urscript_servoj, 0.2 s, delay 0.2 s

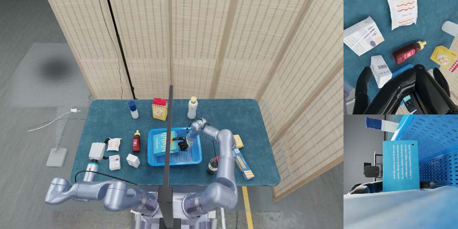R joints 78 -88 34 -55 112 57 -53, 426 -11 105, 39 87 -30, 2 -33 -94, 51, tips -13 90 122, -27 132 142, -29 79 91, -40 82 72, -55 80 61. L joints -5 -66 -2 -91 88 86 5, 325 407 180, 43 -43 -79, 87 -4 50, 102, tips 21 69 138, 32 158 137, 32 78 86, 43 81 68, 57 78 58. Camera -175 -21 1325, 56 3 -83, 3 -100 -1
servoj([1.3676, -1.5287, 0.5955, -0.9535, 1.9536, 0.9880, -0.9247]) # right
rq_move(129) # right
set_thumb([-0.013, 0.090, 0.122]) # right
set_index([-0.027, 0.132, 0.142]) # right
set_middle([-0.029, 0.079, 0.091]) # right
set_ring([-0.040, 0.082, 0.072]) # right
set_little([-0.055, 0.080, 0.061]) # right
servoj([-0.0934, -1.1549, -0.0410, -1.5814, 1.5283, 1.4990, 0.0810]) # left
rq_move(0) # left
set_thumb([0.021, 0.069, 0.138]) # left
set_index([0.032, 0.158, 0.137]) # left
set_middle([0.032, 0.078, 0.086]) # left
set_ring([0.043, 0.081, 0.068]) # left
set_little([0.057, 0.078, 0.058]) # left

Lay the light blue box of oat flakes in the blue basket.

servoj([1.3497, -1.6207, 0.5913, -0.8651, 1.9400, 0.9425, -0.9672]) # right
rq_move(237) # right
set_thumb([-0.014, 0.089, 0.123]) # right
